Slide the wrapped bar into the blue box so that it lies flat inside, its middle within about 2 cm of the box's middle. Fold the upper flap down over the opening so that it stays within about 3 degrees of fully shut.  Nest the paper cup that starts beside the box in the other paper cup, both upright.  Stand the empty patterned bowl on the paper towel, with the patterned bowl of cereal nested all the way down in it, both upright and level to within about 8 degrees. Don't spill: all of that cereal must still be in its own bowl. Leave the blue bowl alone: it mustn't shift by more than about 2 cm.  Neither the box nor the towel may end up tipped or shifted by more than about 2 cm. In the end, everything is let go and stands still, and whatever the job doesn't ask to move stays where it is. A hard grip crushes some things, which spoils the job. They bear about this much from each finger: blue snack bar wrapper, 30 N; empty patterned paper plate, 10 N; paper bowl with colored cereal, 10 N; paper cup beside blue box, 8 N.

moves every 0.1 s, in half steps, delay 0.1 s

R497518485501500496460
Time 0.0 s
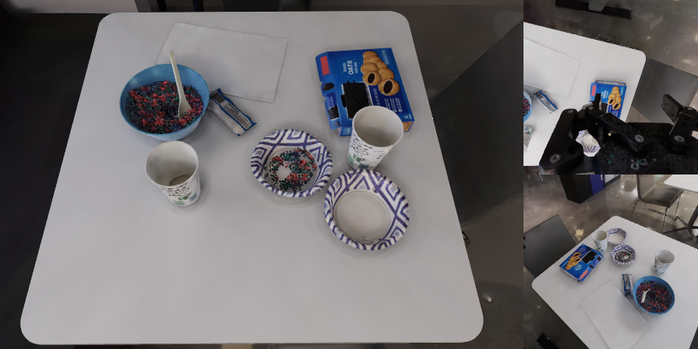C563 R537574433518598500596483521089e519486551

R493534468501502493460
R488556449502502488460
R487570434503502484467
R488576427504502480478
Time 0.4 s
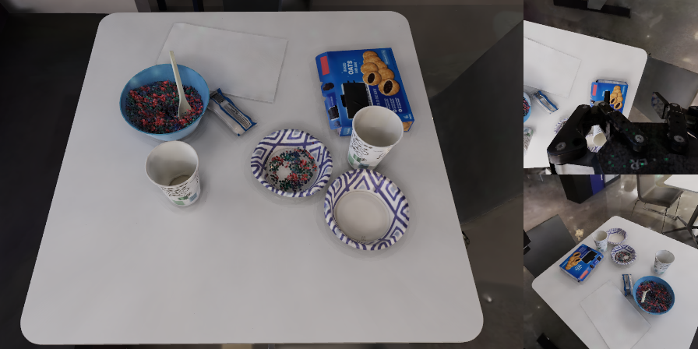C563 R536578430520598500596480520060e519485547

R490578421504502480488
R493574418504502480500
R491574417504502483500
R496554434503502487500
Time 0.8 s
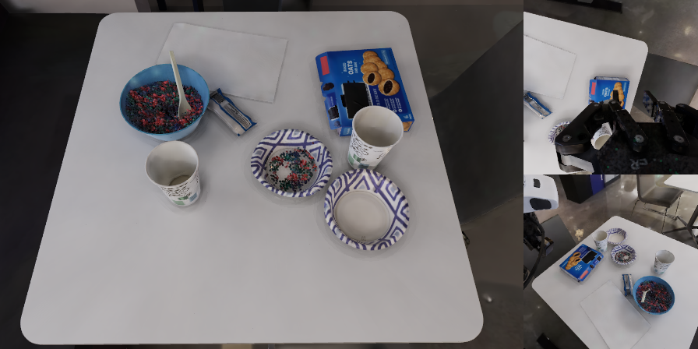C563 R533589421529596502594471517043e519482532

R494554432502502488500
R494556430502502486500
R492562423500502484500
R491552435500502487500
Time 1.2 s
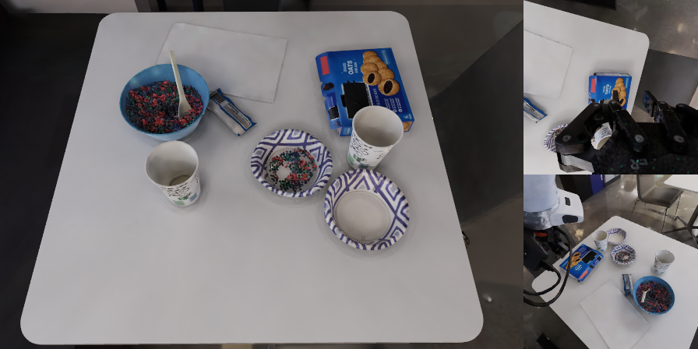C563 R532598413535594504592465515043e520481517

R488558433500502487500
R489562429500502487500
R489568420500502484500
R490556434501500490500
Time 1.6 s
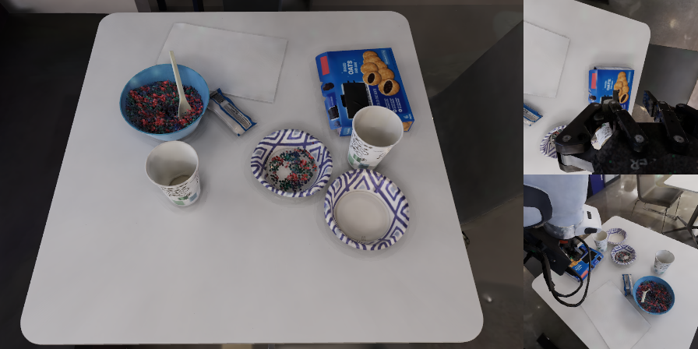C563 R531606406542591504590458513043e522483503

R487560434502500488500
R487560432503500487500
R486564426503502484500
R486552442502502486500
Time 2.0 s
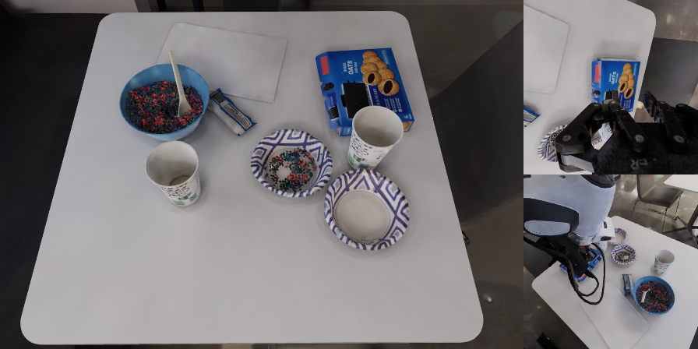C563 R529615397546589504588453512043e524487489

R485556440502500486500
R486560436503500484500
R487564429503502481500
R490552440503502484500
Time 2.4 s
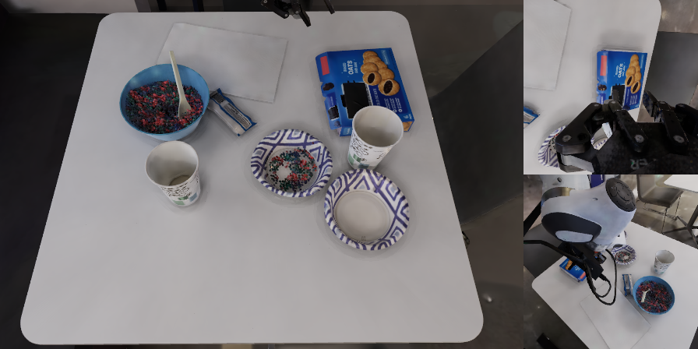C563 R527623390552586505585448510043e525494477

R492560438503500484500
R494564438503500484500
R497566432501502483500
R498578433501502480500
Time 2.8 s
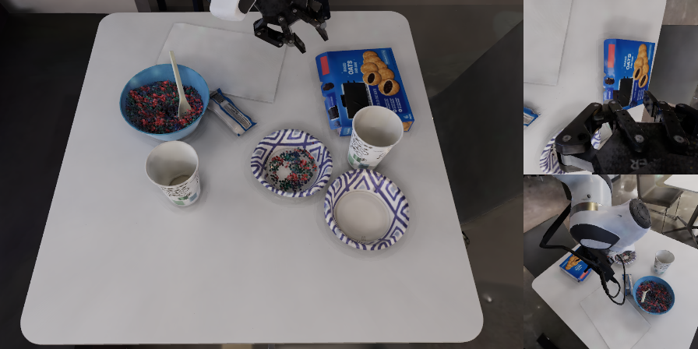C563 R525632382557582506582443508043e524503466

R500580438501502480500
R501564452501500483500
R508558462502500486500
R513550472499500489500
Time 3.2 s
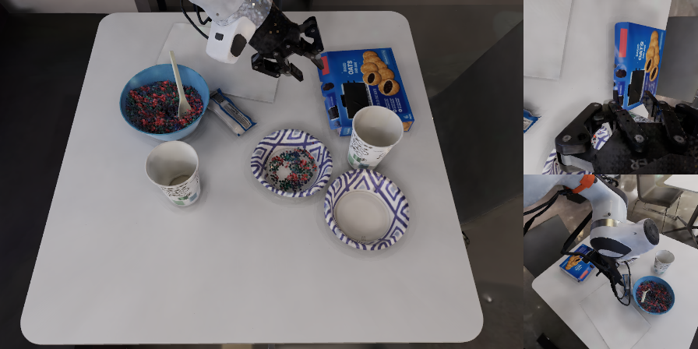C563 R525643376562578506578437506043e521513456

R518542479499500489500
R517536483498500490500
R514526486498500490500
R510520488499500492500
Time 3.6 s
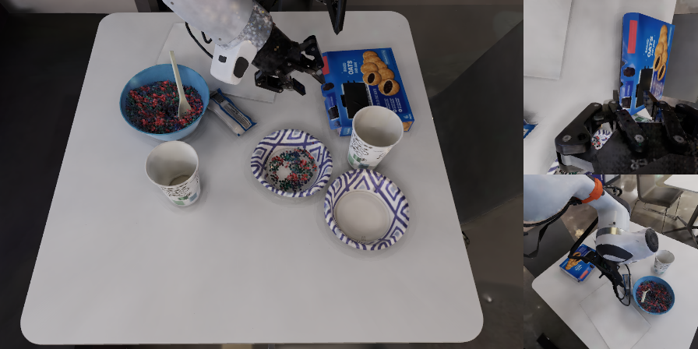C563 R527650374564576507576435506043e520520452

R511516491498500493500
R511514491498500493500
R511514493498502493500
R511516493498502493500
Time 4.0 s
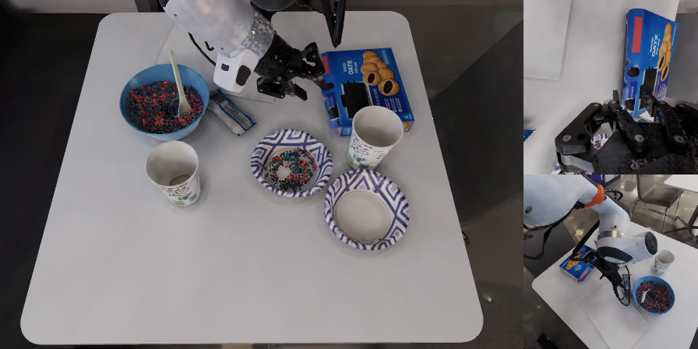C563 R528653373565575507575434506043e520522451

R511516493498502493500
R508512494498500493500
R506508492497500495500
R504502493497502495500
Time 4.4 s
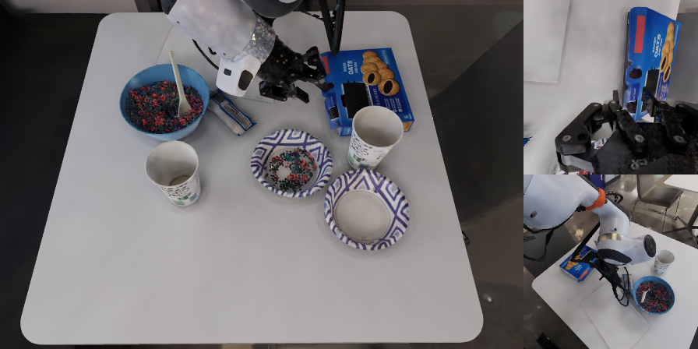C563 R529655374566574508574433506043e519524450

R504498493497502495500
R504498493
R502498494
R501498496
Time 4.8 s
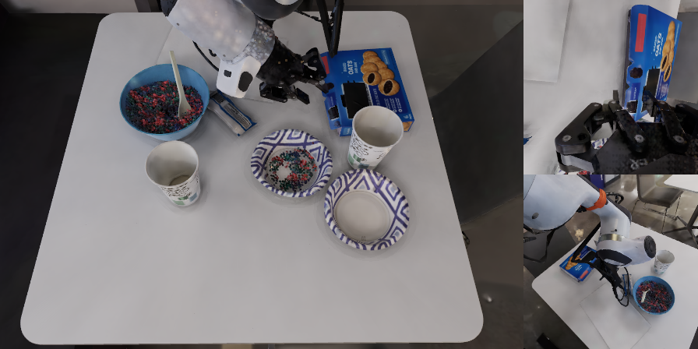C563 R529655373567574507574433506043e519524450

R501500498
hold
hold
hold
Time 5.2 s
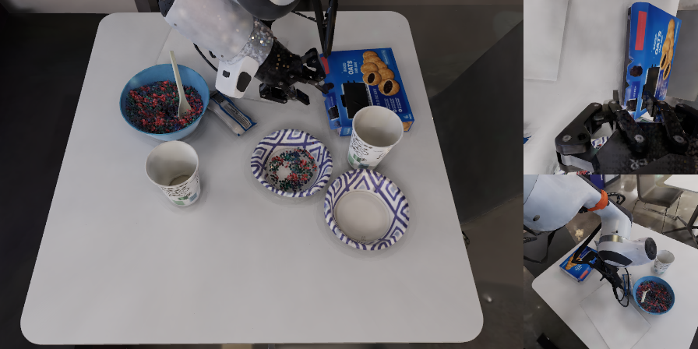C563 R529655373568573506573432506043e518524450

hold
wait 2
R506506502501500496500
R512512505502500488500
R523520504503500481500
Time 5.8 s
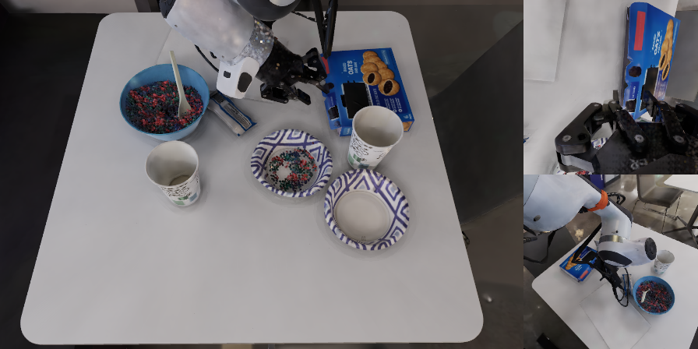C563 R530655373569572506572431506043e518525449

R530528504502502476500
R534530503502502476500
R536530501501500477500
R534522500502500486500
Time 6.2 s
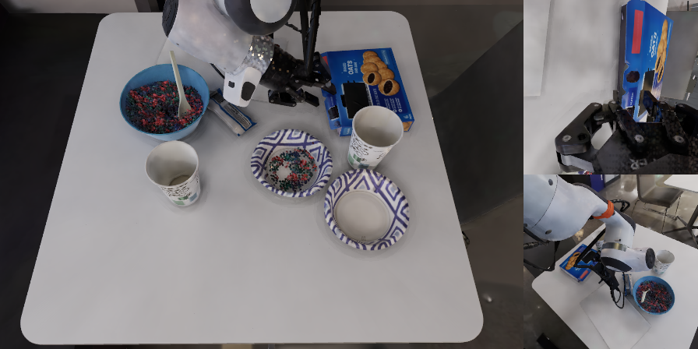C563 R534658374577564507564423505043e516529448

R532514496501500493500
R524506496
R518502497
R510502498
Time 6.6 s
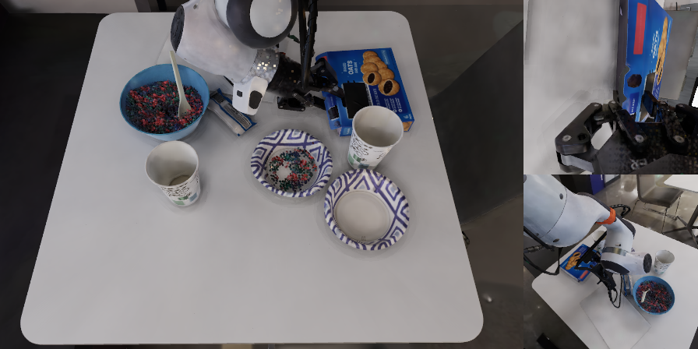C563 R539661374580559507559420505043e514533446

R503506500
R500510500500500503492
R500514500500500503492
R500512500500500503494
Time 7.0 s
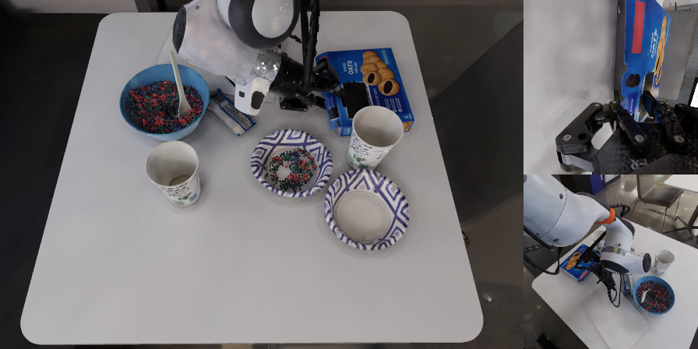C563 R540661374580559507559419505038e515533446

R500508500
R501502498499500504495
R501498498499500507495
R500496500498500514491
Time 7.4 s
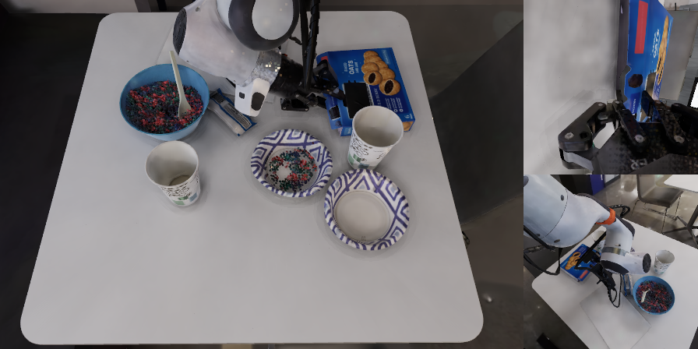C563 R540661374580559507559419505032e515533446

R499498502499502523495
R497496503498502530491
R495496509500502537495
R492496516502502535491
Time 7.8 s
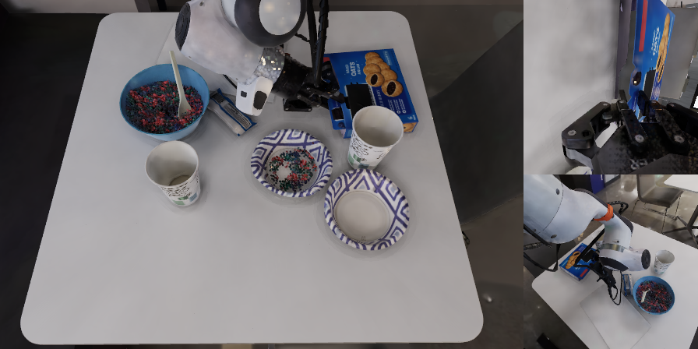C563 R540660372578562506562422507022e516532447

R489498519503500534495
R487498525504500527491
R481502526505500522495
R480502527506500518500
